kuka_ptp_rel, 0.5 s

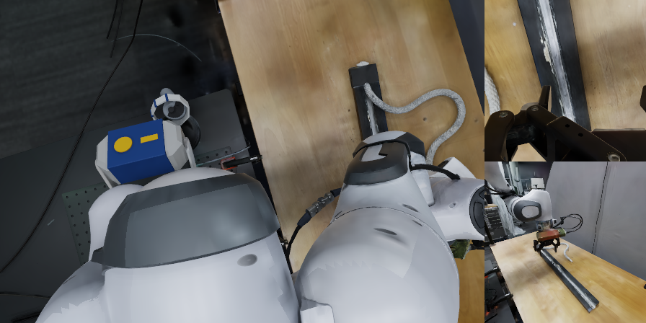R joints 8 10 -11 -142 0 153 -77, 479 -28 120, 1 -3 -100, -96 27 -2, 88. Camera 181 98 900, -1 4 -100, 97 -24 -2

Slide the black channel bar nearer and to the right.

PTP_REL {A1 -3.88, A2 7.23, A3 3.79, A4 3.78, A5 1.30, A6 2.95, A7 -7.12}
